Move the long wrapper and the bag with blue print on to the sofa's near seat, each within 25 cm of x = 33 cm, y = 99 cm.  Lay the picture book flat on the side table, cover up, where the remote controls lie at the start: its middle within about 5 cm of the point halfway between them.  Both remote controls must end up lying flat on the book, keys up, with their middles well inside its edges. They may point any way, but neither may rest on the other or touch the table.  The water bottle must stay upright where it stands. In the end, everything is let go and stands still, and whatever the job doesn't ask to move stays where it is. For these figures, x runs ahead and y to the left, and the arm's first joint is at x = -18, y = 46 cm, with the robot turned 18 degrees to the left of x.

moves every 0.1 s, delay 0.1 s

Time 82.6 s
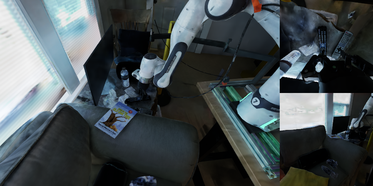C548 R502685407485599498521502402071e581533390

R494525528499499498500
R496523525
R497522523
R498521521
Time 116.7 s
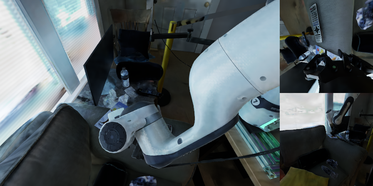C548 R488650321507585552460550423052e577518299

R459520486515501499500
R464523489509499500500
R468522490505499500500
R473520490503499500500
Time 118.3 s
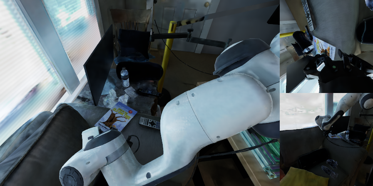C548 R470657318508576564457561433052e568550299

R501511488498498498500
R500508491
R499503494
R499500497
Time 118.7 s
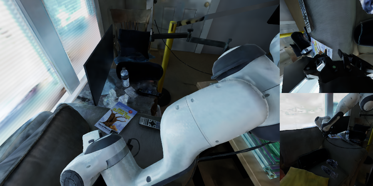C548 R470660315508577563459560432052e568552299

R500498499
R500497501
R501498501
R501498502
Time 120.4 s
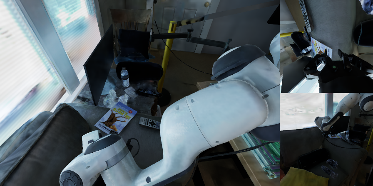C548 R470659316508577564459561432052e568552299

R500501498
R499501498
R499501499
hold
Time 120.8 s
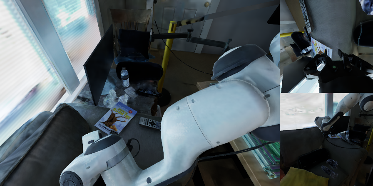C548 R471659316508577564460561432052e568552299

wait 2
R495504510
R493507520500501501500
R492507520
R491512522
R490515519
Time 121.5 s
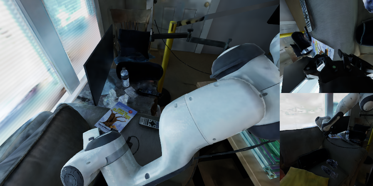C548 R470660321509577563458561432052e568552301

R490518517
R491516511
R489515509
R488513507
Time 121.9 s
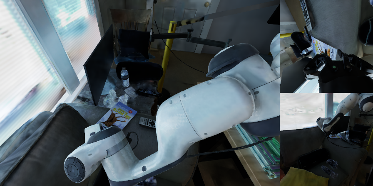C548 R470663325510577563458561433052e567554303

R487513506
R487513507
R487514508
R487514508
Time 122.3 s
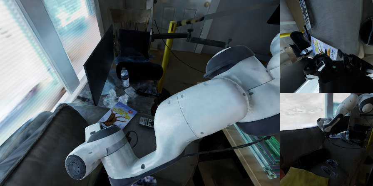C548 R469665327510577563458561433052e566556304

R488513506
R489511504
R490509502
R491507500
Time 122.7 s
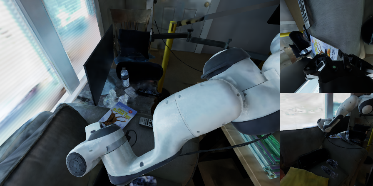C548 R468666328509577563458561433052e566558305

R492506500
R492504499
R491501497e498510509
R491497495e498506507
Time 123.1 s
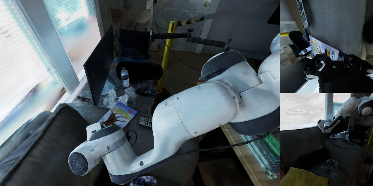C548 R467669329509577564459561432052e566561306

R493494494
R496493496
R500495498
R503497499
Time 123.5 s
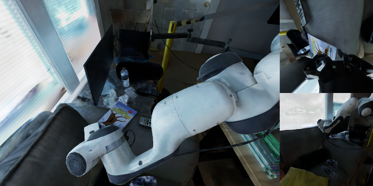C548 R465668328507577563459560431052e565562307

R504499500
R503499501
R503498500
R502498500
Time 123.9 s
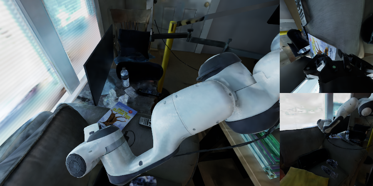C548 R465668328508577564459561432052e565562308

R502498500
R502498500
R502499500
R502499500
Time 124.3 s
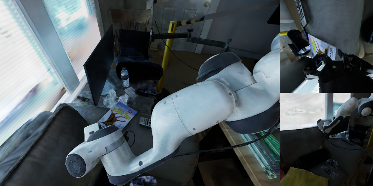C548 R465668328508577563458560432052e565562308

R502500501
R502500501
hold
hold
hold
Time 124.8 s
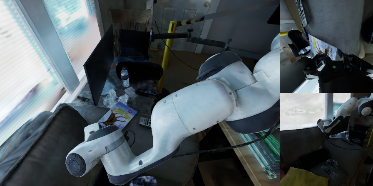C548 R466668328508577563458561432052e565561308

hold
hold
hold
R499500499500500500460
R499500499500500500460
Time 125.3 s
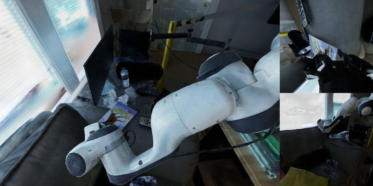C548 R466668328508577563458561432049e565561308

R499500499500500500460
R499500499500500500462
R499501499499500500468
R499503499499500500469
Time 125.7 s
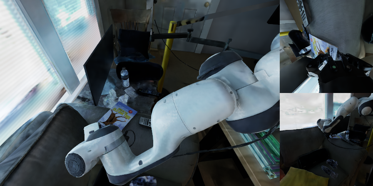C548 R466667328508576564458561433031e565561307

R500504499499500500469
R500504499499500500469
R500504499
R500504499
R500504499
R500504499
R500504499
R500504499
R500504499
R500504499
R500504499
R500504499
R499504499
R499504499
R506484508
R512463518
R518443528
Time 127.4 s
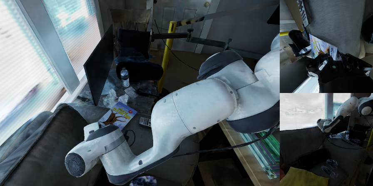C548 R466664330508577563458560432028e565554307

R524426534
R525438526500500498474
R530439530500499498478
R532442536501498498483
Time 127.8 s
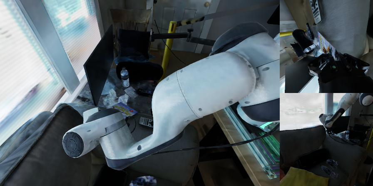C548 R468650337509578562457559432015e566539305

R530451537499490497485
R527458535496483496487
R524466531494477495490
R523470529493475495492
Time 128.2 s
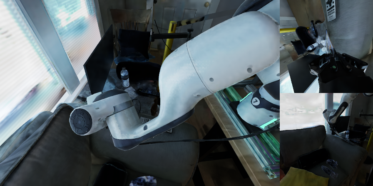C548 R472640349502580560469558425006e570522307

R522473529492474495493
R520475530492473495495
R520476533492473494495
R520476534492473494495
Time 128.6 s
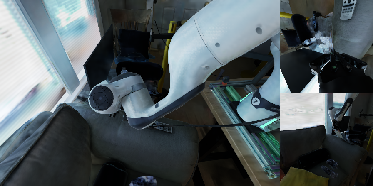C548 R474637358491584553491552415005e573511314

R519477533492472494495
R518478531492472494495
R518478530492472494495
R517479529492472494495
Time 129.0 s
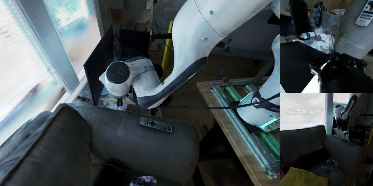C548 R476635367484588544513546412005e575505323

R516478528492472494495
R515478528492471495495
R513480519495479496495
R512481517495480497495
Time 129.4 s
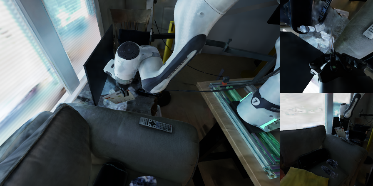C548 R478632378479593531538537415005e577499337

R511482513496481497495
R510484512495482497495
R510485510496487498495
R509485509497488499495
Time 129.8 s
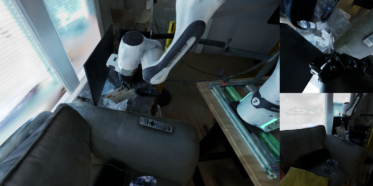C548 R479631382478594525549533419005e579497345

R509486507498489499495
R509487506498489499495
R509487507498490499495
R509487508498490499495
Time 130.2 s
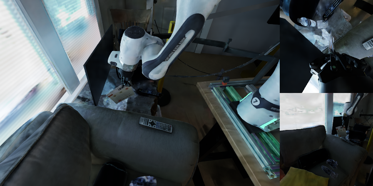C548 R479630384477595520557530423005e581497351

R510487509498490499495
R509487507498491499495
R509488505499493499495
R508488502500495499495
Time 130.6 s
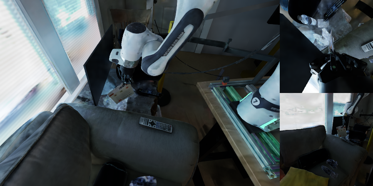C548 R480629387477596516562528426005e582496354

R507489500501497499495
R507489499
R507489499
R508490500
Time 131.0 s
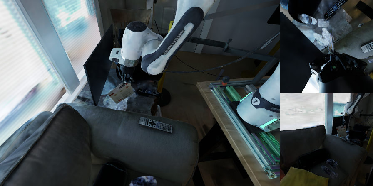C548 R480629386476596516563528427005e583496355

R507493500
R506496500
R504499501
R502501501
